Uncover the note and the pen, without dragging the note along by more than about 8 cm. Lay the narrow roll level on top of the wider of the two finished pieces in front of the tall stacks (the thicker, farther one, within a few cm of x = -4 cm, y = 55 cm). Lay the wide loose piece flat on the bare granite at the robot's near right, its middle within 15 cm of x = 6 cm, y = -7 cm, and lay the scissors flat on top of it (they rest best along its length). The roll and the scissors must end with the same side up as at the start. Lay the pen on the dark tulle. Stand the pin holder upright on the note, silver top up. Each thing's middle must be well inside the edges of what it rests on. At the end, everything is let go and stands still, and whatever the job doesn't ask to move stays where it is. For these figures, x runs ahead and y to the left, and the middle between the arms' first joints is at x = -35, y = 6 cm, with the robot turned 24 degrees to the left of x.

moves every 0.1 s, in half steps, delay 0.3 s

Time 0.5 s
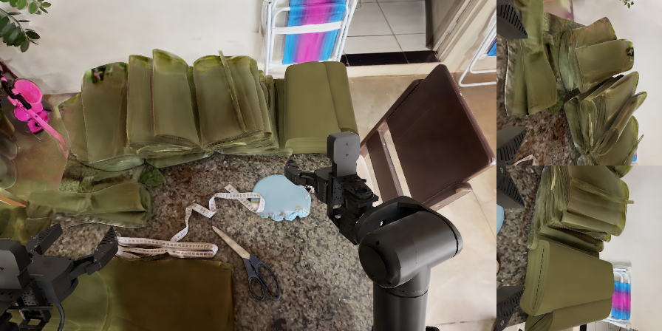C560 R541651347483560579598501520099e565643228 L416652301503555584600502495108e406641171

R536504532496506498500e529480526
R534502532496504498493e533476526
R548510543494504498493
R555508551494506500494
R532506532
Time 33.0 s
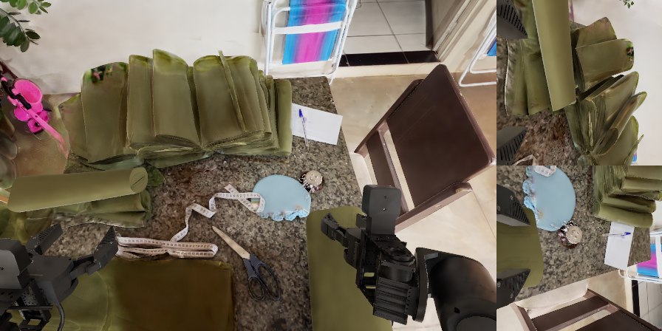C560 R556655307502578562600499498060e612599209 L416652301503555584600502495108e406641171

R497496552496498498500
R501498544494496496491
R496502528494498498492
R509498547494498492494
R493510554488496499500e451414581
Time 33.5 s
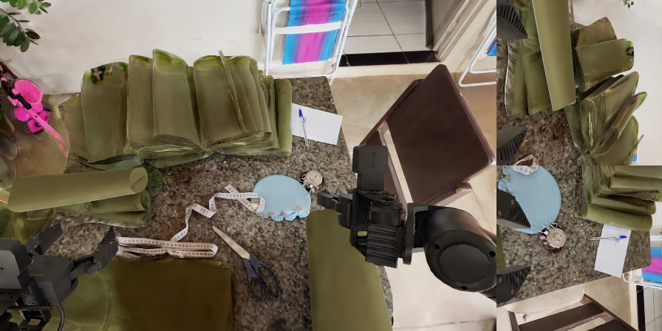C560 R553654321499583556600502500051e615581231 L416652301503555584600502495108e406641171

R499500548494496496500
R497504546492496498491
R491506558488496499491
R494498576490496497494
R495500546494496498500
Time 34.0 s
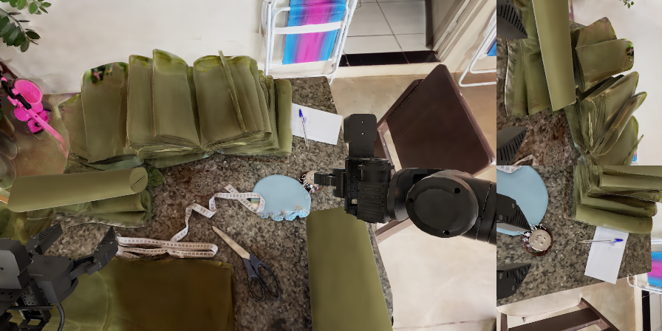C560 R552654333499586551600500503044e606555249 L416652301503555584600502495108e406641171

R497506546494498498492
R493514558490498499492
R494510574492496500494
R497510546494498500500
R499518544
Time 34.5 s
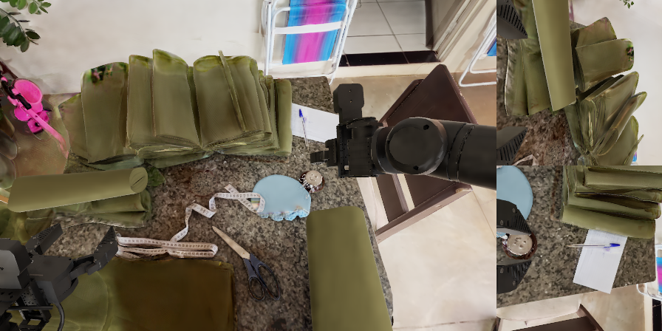C560 R550654347497590543600500506034e594547263 L416652301503555584600502495108e406641171

R495528552
R498520534
R502510506
R500506498
R500504498
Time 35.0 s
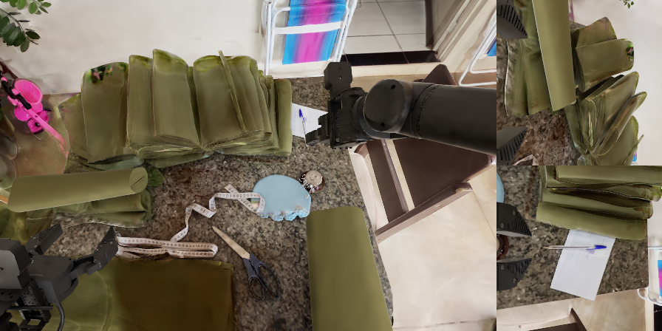C560 R549657361497591541600500507030e582548273 L416652301503555584600502495108e406641171

R500504498
R500504498
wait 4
R506496498e504498496
R524484497502498498500e519496485
R550470493e538492468
R573458486504500498500e555490453
